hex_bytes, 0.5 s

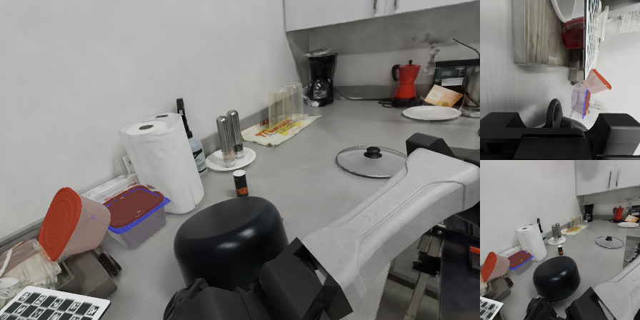R -135 373 239, -77 50 39, -42 -87 27, 44. Camera 466, -6 44 89, 99 13 0

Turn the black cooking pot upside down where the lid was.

7CB70786886A7D67F16A6
